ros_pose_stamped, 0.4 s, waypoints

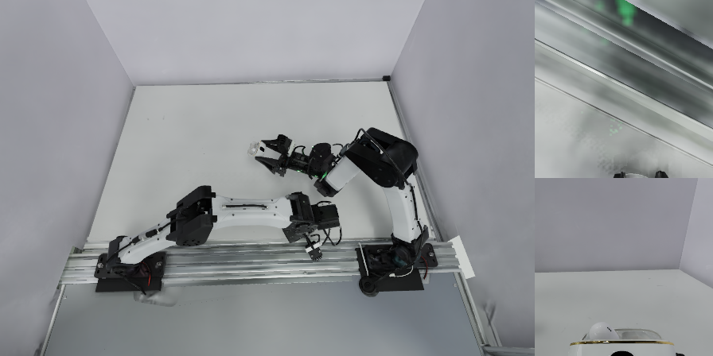R 306 0 155, 32 94 11, 94 -33 10, 54. L 101 -108 16, 24 -8 -97, -41 90 -17, 18. Camera -197 -12 876, 49 0 -87, -3 -100 -2
right_pose: {position: {x: 0.3065, y: 0.0003, z: 0.1553}, orientation: {x: -0.525, y: -0.415, z: -0.626, w: 0.401}}
right_gripper: {position: 0.0543}
left_pose: {position: {x: 0.1012, y: -0.1082, z: 0.0164}, orientation: {x: -0.220, y: 0.967, z: -0.064, w: 0.108}}
left_gripper: {position: 0.0179}

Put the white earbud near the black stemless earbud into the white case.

right_pose: {position: {x: 0.3067, y: 0.0050, z: 0.1537}, orientation: {x: -0.525, y: -0.416, z: -0.626, w: 0.400}}
right_gripper: {position: 0.0436}
left_pose: {position: {x: 0.1066, y: -0.1041, z: 0.0559}, orientation: {x: -0.246, y: 0.960, z: -0.075, w: 0.108}}
left_gripper: {position: 0.0033}
